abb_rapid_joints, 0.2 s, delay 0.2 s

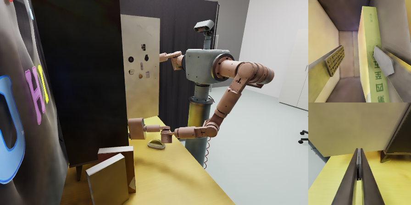R joints -20 44 -15 -45 -6 -82 59, 431 -366 246, 0 94 -34, 100 0 0, 0. L joints -104 -104 135 -52 121 20 -36, 630 -25 191, 86 -49 -13, -11 6 -99, 62. Camera 718 923 724, -32 -88 -34, -94 34 0
T_ROB_R: MoveAbsJ [-20.4,43.9,-15.4,-44.7,-6.5,-82.4,59.5], vmax, fine, tool0;
T_ROB_R: g_MoveTo 0.0;
T_ROB_L: MoveAbsJ [-103.7,-103.5,134.5,-52.4,121.5,19.5,-35.8], vmax, fine, tool0;
T_ROB_L: g_MoveTo 62.0;

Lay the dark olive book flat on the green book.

T_ROB_L: MoveAbsJ [-83.9,-108.5,123.9,-75.2,113.0,13.5,-3.1], vmax, fine, tool0;
T_ROB_L: g_MoveTo 60.2;
